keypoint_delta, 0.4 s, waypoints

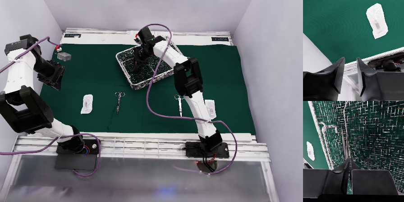R -98 810 620, -60 79 15, 79 54 29, 0. L -442 707 436, 8 98 17, 91 0 -42, 28. Camera 869, 0 89 45, 100 0 0

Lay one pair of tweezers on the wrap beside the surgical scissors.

R486507503494494502493495503 L500500501504500498496500502
